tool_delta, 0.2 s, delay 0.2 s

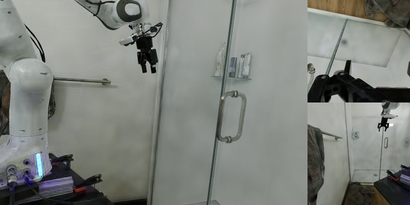R -22 -12 950, 22 97 11, -49 1 87, 88. Camera 517, 1 13 99, 100 -7 0

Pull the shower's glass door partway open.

R483438515501490499500
